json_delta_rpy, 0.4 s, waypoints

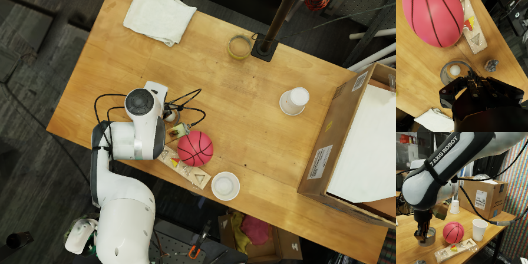R 499 198 72, 1 0 -100, -74 67 0, 8. Camera 368 -11 1361, 12 5 -99, 39 -92 0

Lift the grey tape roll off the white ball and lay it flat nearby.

{"arm": {"position": {"x": 56.4, "y": 16.2, "z": 48.8}, "rotation": {"roll": 0.1, "pitch": 0.7, "yaw": 0.2}, "grip": 0.00}}
